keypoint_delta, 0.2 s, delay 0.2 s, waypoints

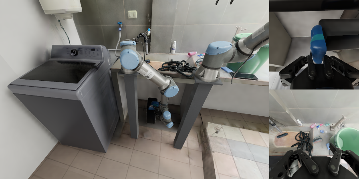R 652 31 1021, 11 89 45, 97 0 -24, 88. L 200 1070 957, -45 8 89, -1 100 -9, 36. Camera 540, -3 62 79, 100 4 0

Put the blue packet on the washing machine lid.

L510407431500471500500541496
